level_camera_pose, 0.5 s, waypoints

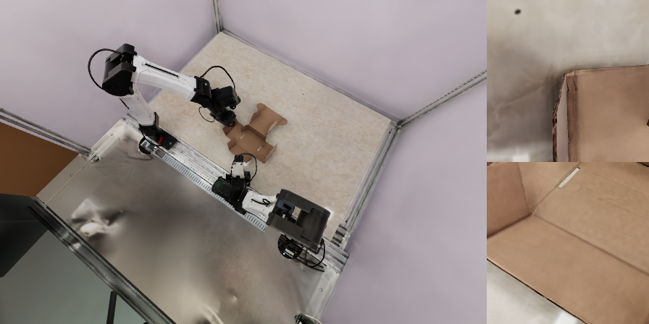R -17 779 220, 6 49 87, 100 -2 -6, 0. L -68 761 435, 31 95 5, 76 -22 -61, 42. Camera 819, 0 96 30, 100 0 0
R496695305506549587600498494000 L483690359531595505576478439042

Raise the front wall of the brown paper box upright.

R493698308505548588600499494000 L483693359531595507577479440019
